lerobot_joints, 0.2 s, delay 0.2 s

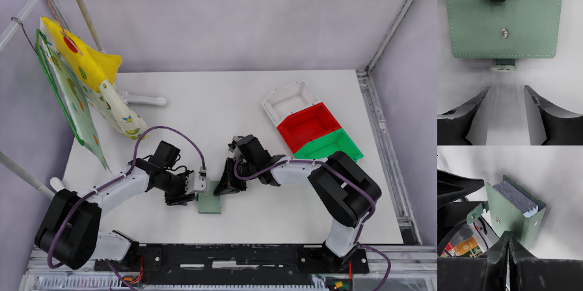R joints 41 104 49 4 -35 53, 206 39 40, 0 78 -62, 2 -62 -78, 0. L joints -27 80 38 -33 30 59, 191 140 26, -2 -56 -83, -100 0 2, 39. Camera -134 2 972, 48 3 -88, 1 -100 -3
{"right_j1.pos": 41.2, "right_j2.pos": 104.0, "right_j3.pos": 49.0, "right_j4.pos": 4.3, "right_j5.pos": -35.5, "right_j6.pos": 53.0, "right_grip.pos": 0, "left_j1.pos": -26.6, "left_j2.pos": 79.8, "left_j3.pos": 38.2, "left_j4.pos": -32.6, "left_j5.pos": 30.0, "left_j6.pos": 59.0, "left_grip.pos": 46}

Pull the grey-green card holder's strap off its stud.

{"right_j1.pos": 41.0, "right_j2.pos": 104.3, "right_j3.pos": 48.9, "right_j4.pos": 2.9, "right_j5.pos": -35.0, "right_j6.pos": 52.2, "right_grip.pos": 0, "left_j1.pos": -27.9, "left_j2.pos": 76.5, "left_j3.pos": 44.0, "left_j4.pos": -40.7, "left_j5.pos": 29.5, "left_j6.pos": 57.4, "left_grip.pos": 0}
